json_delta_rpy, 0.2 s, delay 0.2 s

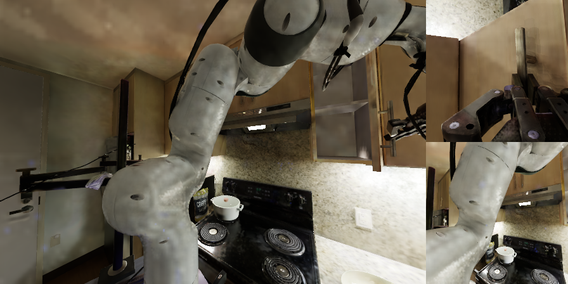R 673 -316 709, 67 57 -48, -64 77 2, 13. Camera -90 -273 685, 60 80 4, 80 -60 -2

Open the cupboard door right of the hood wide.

{"arm": {"position": {"x": 0.7, "y": -1.2, "z": 0.0}, "rotation": {"roll": 0.0, "pitch": -0.1, "yaw": 0.3}, "grip": 0.00}}
